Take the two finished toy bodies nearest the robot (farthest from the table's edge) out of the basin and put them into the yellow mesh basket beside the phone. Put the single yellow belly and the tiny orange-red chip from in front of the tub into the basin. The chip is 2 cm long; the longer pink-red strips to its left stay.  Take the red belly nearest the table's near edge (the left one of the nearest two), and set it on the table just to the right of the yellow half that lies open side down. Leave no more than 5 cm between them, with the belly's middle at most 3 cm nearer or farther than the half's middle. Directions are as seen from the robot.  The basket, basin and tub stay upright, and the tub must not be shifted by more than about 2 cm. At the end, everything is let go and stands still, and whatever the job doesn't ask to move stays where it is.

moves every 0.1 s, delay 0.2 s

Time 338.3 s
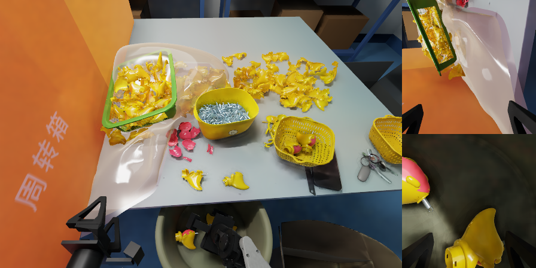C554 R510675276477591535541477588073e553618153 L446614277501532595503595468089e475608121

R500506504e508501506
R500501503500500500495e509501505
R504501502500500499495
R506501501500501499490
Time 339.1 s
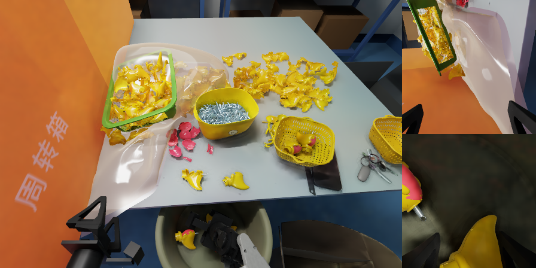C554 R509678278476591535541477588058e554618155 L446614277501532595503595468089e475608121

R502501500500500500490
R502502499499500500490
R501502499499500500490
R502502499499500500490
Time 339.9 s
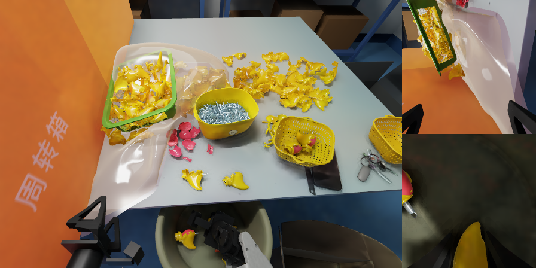C554 R511678279477591535541476588031e555618156 L446614277501532595503595468089e475608121

R499499500500500500490
R499500500500500500490
R499500500500500500491
R499500500500500500493
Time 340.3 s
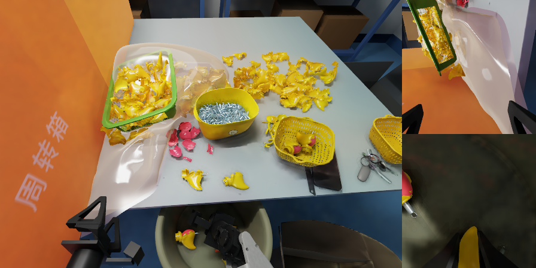C554 R511678279477591535542476588017e555618156 L446614277501532595503595468089e475608121

R499500500500500500495
R500500500500500500495
hold
hold
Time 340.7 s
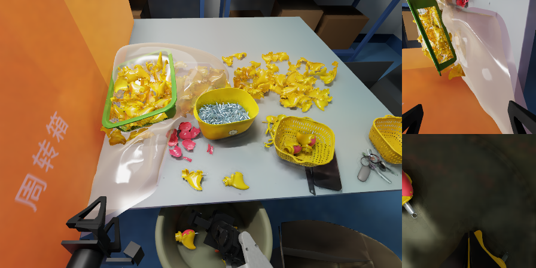C554 R510678279477591535542476588002e555618156 L446614277501532595503595468089e475608121

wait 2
R497498499500498500500
R494497499500496500500
R495497499501497500500
R497497500501497500500
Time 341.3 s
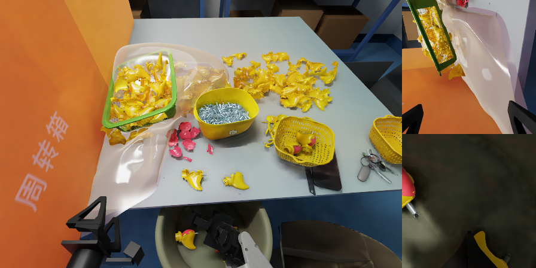C554 R509678278477591534541477588000e555618156 L446614277501532595503595468089e475608121

R496497500500496500500e511501504
R498497500500496500500e511501505
R501498502
R503498503
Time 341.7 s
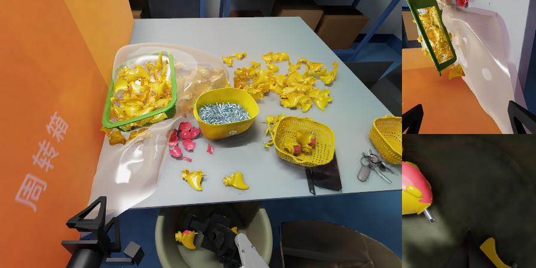C554 R507678276475591533536478591000e556618156 L446614277501532595503595468089e475608121

R502498503
R501499502
R502499502
R501499502
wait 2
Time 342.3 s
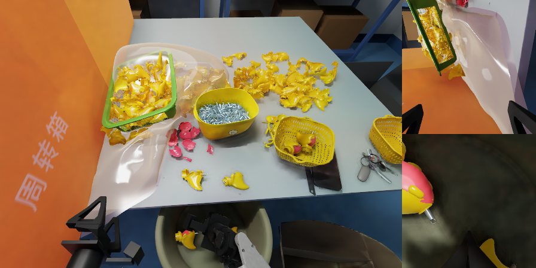C554 R507678277475591532535477591000e557618157 L446614277501532595503595468089e475608121

hold
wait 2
R500491498500499499500
R500482496500498498500
R503476494500497498540
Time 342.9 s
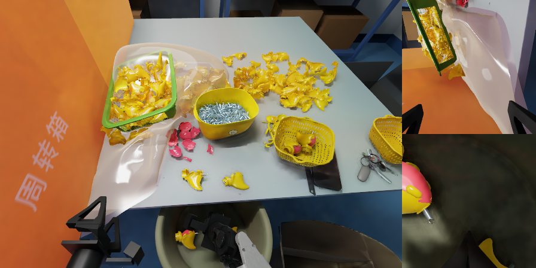C554 R507677277474591532535478591000e558618157 L446614277501532595503595468089e475608121

R506476492500496498540
R512478491500496498540
R515481490499497498540
R511491493499499498531e505500494
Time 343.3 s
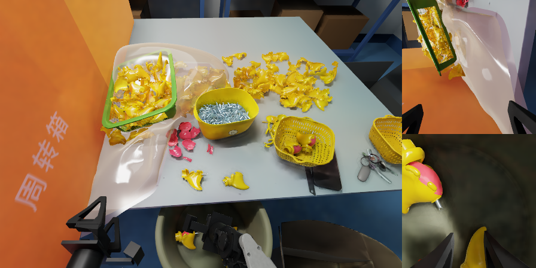C554 R508668275474591531530477593037e562618157 L446614277501532595503595468089e475608121

R505498496500500499516e497500495
R497502496
R496502495
R497502497
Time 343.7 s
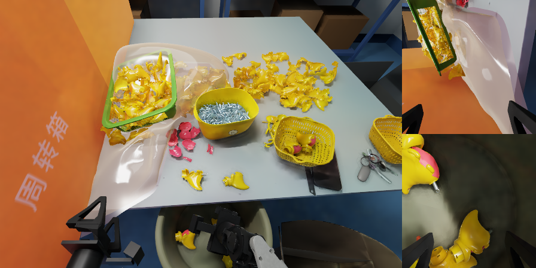C554 R513663274476592531528476593073e566618156 L446614277501532595503595468089e475608121

R497502497
R498501498
hold
hold
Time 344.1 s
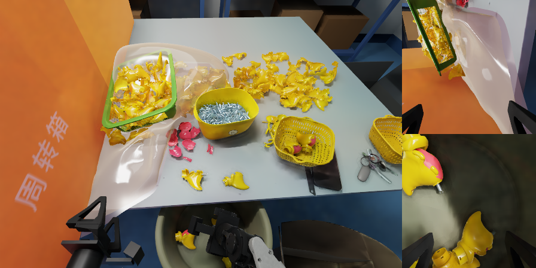C554 R512663273475592531528476593073e565618155 L446614277501532595503595468089e475608121

hold
R501501498501492497500
R501501496502484494500
R505501497502481492500
R511498503503482492500
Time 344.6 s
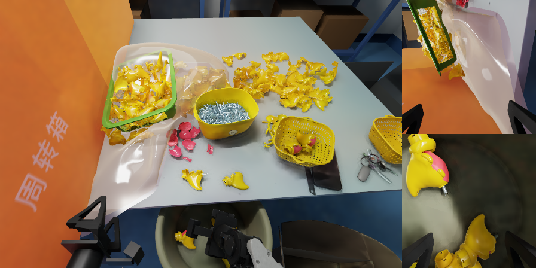C554 R510664271474592529521476595073e567618156 L446614277501532595503595468089e475608121

R511498504504482492500
R509499502503482492500
R507500501503482492500
R508499504503482492500
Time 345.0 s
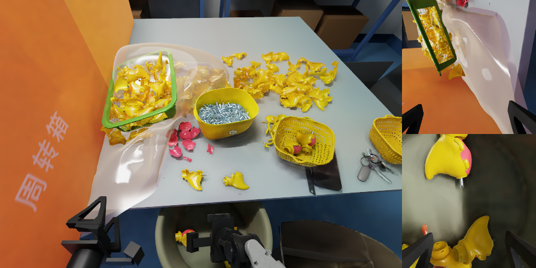C554 R511665269476594525492472596073e577617160 L446614277501532595503595468089e475608121

R509499504503482492500
R509499505503481493500
R509500505503481492500
R510500506503482492500
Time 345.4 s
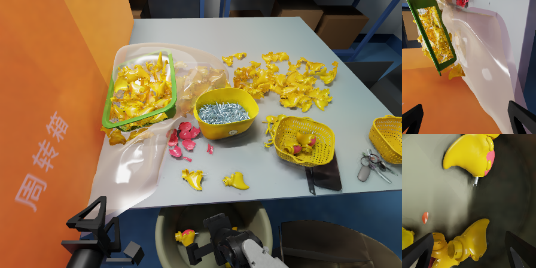C554 R512665268478595522465471589073e585616166 L446614277501532595503595468089e475608121

R509499507504482492500
R509499507504481492500
R509499507503481492500
R509499508503482492500
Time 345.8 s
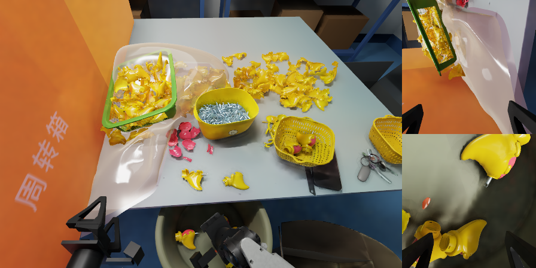C554 R514666268481596521439472574073e592614172 L446614277501532595503595468089e475608121

R508498509503482492500
R507499508503482492500
R508499508503481493500
R508498509504482493500
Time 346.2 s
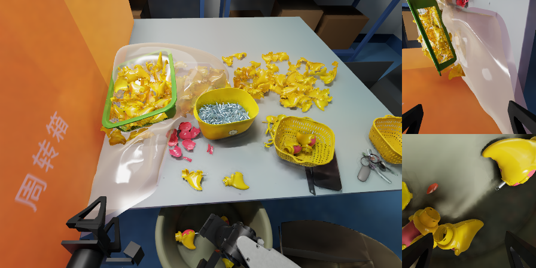C554 R515666268485597519419477554073e597611179 L446614277501532595503595468089e475608121

R509498509504483492500
R507498509503483493500
R506498509503482493500
R507498511504482493500
